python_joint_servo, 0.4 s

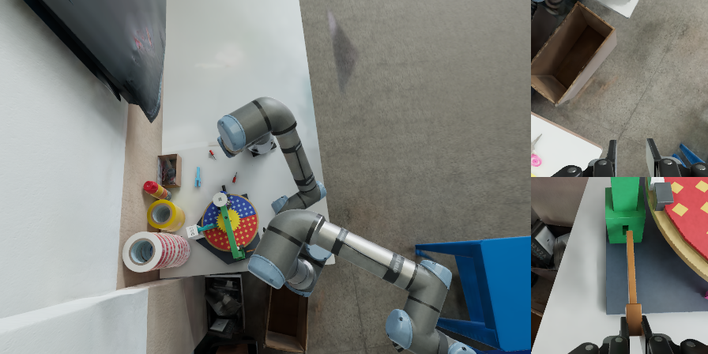R joints 7 -109 -116 -53 61 108, 198 209 55, 49 -5 -87, -15 -99 -2, 13. L joints 37 -68 -98 -104 91 -153, -89 640 391, 0 -1 -100, -99 -17 0, 29. Camera 219 244 1429, -11 -24 -96, -91 42 0
right.servo_j([0.129, -1.896, -2.018, -0.930, 1.071, 1.880])
right.gripper.move(0.013)
left.servo_j([0.641, -1.192, -1.712, -1.817, 1.580, -2.671])
left.gripper.move(0.029)

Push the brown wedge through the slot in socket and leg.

right.servo_j([0.120, -1.912, -2.018, -0.912, 1.071, 1.859])
right.gripper.move(0.000)
